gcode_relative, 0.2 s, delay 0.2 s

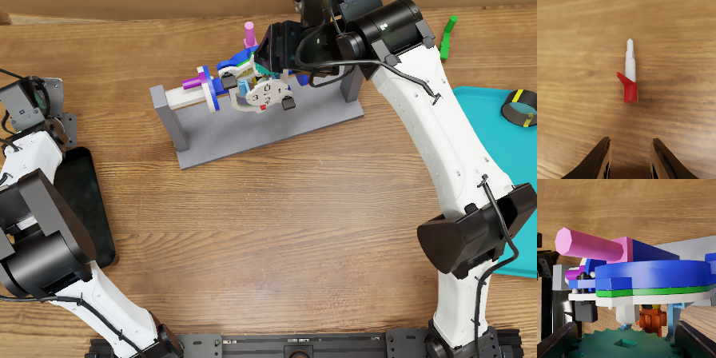R 442 38 300, 32 61 -73, 22 -79 -57, 59. L 450 506 76, 50 40 -77, 14 -91 -38, 25. Camera 30 42 908, 33 2 -94, -2 -100 -2

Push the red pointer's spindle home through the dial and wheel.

T1 G91 G1 X-0.2 Y0.7 Z-0.6 A-0.4 B-0.3 C-0.4 S46.8
T2 G91 G1 X0.0 Y0.0 Z0.0 A0.0 B0.0 C0.0 S24.0
